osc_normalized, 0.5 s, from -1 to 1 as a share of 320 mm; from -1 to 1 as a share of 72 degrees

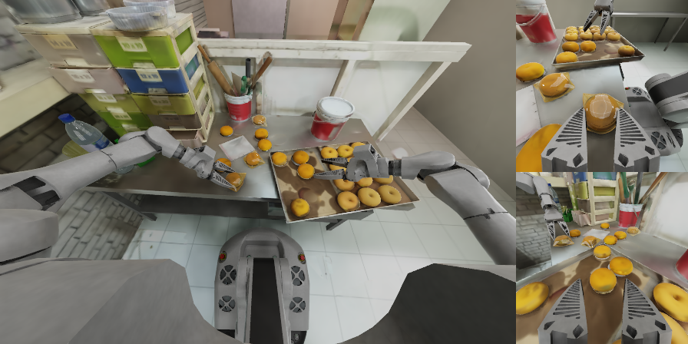R 460 -259 83, 44 68 -59, 84 -54 0, 96. L 431 156 27, -3 -71 -70, -100 4 1, 71. Base. Head 0 54. Camera 48 25 612, 59 1 -81, 1 -100 0

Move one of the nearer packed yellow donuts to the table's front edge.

[0.000, 0.000, 0.000, 0.000, 0.000, 0.000, -0.62, 0.000, 0.004, -0.003, 0.003, -0.002, -0.001, -0.62, 0.000, 0.000, 0.000, 0.000, 0.000]
